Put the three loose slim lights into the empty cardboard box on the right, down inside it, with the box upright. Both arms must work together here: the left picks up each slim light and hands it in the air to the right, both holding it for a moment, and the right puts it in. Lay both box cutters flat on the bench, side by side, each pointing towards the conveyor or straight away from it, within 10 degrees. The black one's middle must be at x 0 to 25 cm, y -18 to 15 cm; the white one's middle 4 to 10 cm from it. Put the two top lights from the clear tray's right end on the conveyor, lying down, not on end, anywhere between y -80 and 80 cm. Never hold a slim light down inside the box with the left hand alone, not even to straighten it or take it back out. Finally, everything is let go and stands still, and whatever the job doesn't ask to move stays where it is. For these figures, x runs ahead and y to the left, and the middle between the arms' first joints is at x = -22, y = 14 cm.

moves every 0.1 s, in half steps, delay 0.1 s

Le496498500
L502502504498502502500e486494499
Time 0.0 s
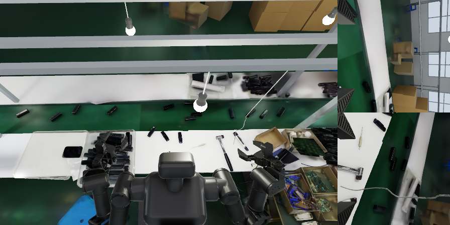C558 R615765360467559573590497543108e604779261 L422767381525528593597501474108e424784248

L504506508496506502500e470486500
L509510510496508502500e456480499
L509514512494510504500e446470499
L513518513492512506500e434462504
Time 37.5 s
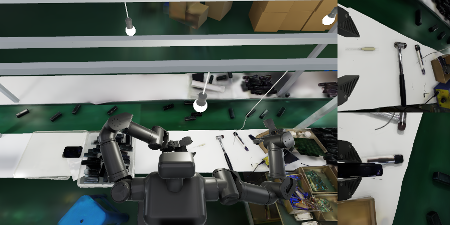C558 R663809385482594529595509530028e635750294 L544799367563572528524516404072e428706356

R601510522499528490490e495496554
R591506513499526490490e495492548
R576502506498520492490e496490542
R564500500498516494490e498488534
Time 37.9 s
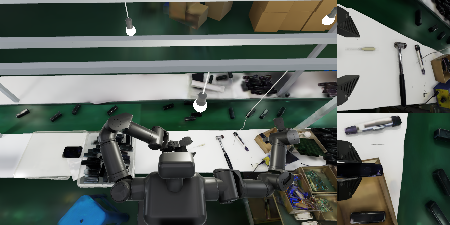C558 R683811387494595529599502513028e634749303 L544799367563572528524516404072e428706356

R546498499498512496490e497490526
R528498500500508496490e499494514
R510498503e500496504
R502498500
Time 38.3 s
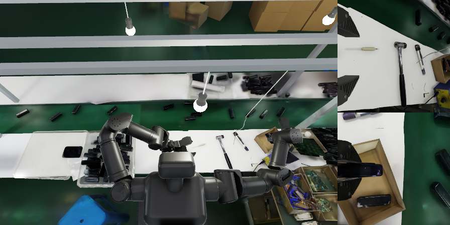C558 R689812387498596529600500507028e633748307 L544799367563572528524516404072e428706356

hold
hold
R502496502
R502496502
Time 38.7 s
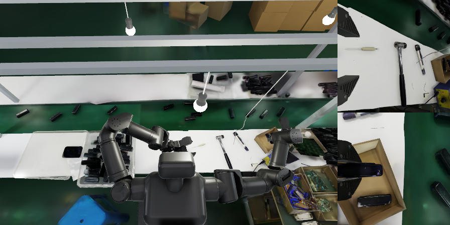C558 R689812386498596529600500506028e633748307 L544799367563572528524516404072e428706356

hold
hold
hold
L502498504500496498500e500502500
L513490517496486492500e502508502
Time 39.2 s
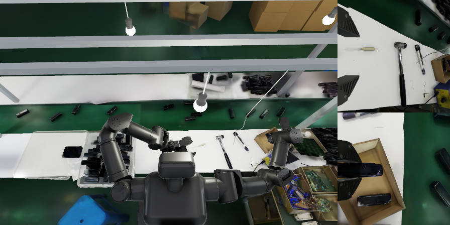C558 R689811387498596529600500506028e633748307 L544798367563572529525516405072e428707357

L524482535489470485500e504518506
L527476559485456479500e506528508
L519478579481442475500e509536510
L500488598479430477500e511542509
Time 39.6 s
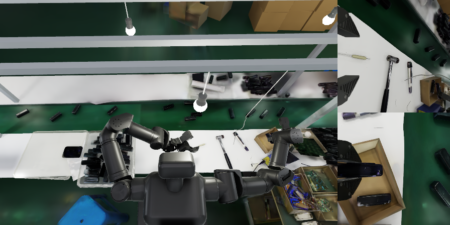C558 R689811387498596529600500506028e633748307 L548794380562566542556500417072e429712358

L472508606473420482500e513546509
L440530608469412486500e512550507
L407554593466408494500e512552505
L384576565462408502500e512552503
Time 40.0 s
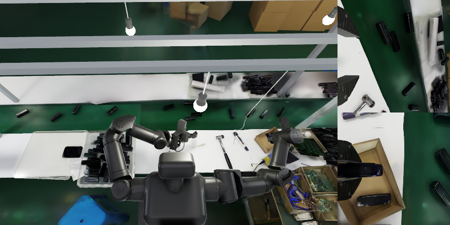C558 R689811387498596529600500506028e633748307 L534799402534573559593480470072e431721359

L374586531460410506500e512550501
L374590497459418510500e512546501
L384584469461430512500e510540499
L403568457467442512500e508534498
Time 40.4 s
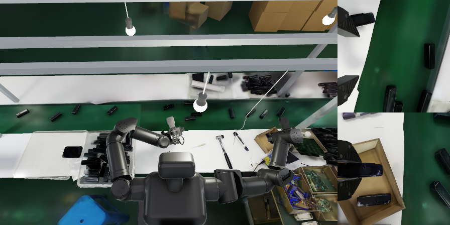C558 R689811387498596529600500506028e633748307 L506817403494590543593489535072e433729359

L431550456473458512500e508528498
L464528470484476507500e506518500
L491510488494490502500e504508500
L500502494
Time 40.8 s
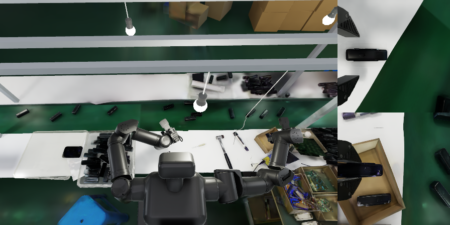C558 R689811387498596529600500506028e633748307 L497824397482594529584500555072e434733359

hold
hold
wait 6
R502512500 L500508502500500500479
R502524500 L500514502500500500479
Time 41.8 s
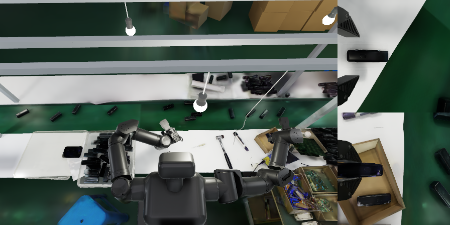C558 R690811387499596529600499507028e633748307 L497825397482594528584500555068e434734359

R498526500 L498514502500500500484
R496526500 L498510502502500500494
R498528500 L498508504e506490504
R498534500 L498510502e506488504
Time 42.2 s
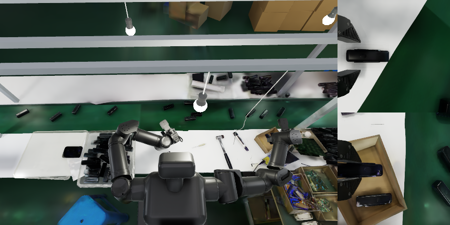C558 R690816387499596529600499507028e632750308 L497827397482594528583499555052e435735359

R496534500 L496506504
R496532500 L496506504
R498532498 L496508504
R498530498 L498518502
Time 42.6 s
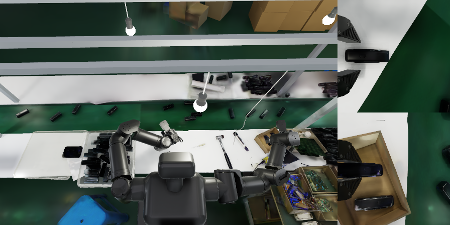C558 R690822387498596529600500507028e631752308 L497828398482594529584499555052e436734359

R496528498 L498528500
R496520500 L498524500
R498514500 L498516500
R498510500 L500510502
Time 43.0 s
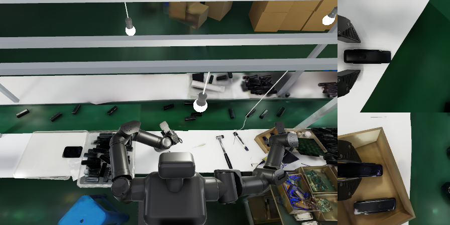C558 R690826387498596529600500506028e630753309 L496832397482594529584499555052e436736359

R498506500500500500514 L500506502500500500463
R498504500500498500509 L498504504500500500463
R498502498500498500506 L498502504500500500472
R498502496 L498500502500500500488
